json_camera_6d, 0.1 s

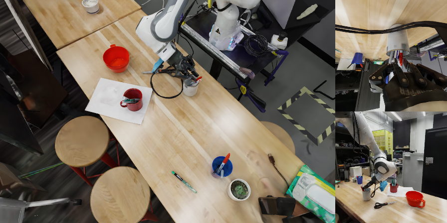R 127 -162 1028, 72 60 35, 46 -79 40, 28. Camera 962, 0 -46 -89
{"arm": {"position": [0.127, -0.162, 1.028], "rotation": [-0.515, 0.127, 0.848, 0.461, -0.793, 0.399], "gripper": 0.028}}

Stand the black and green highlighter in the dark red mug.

{"arm": {"position": [0.125, -0.163, 1.026], "rotation": [-0.512, 0.120, 0.851, 0.466, -0.793, 0.392], "gripper": 0.027}}
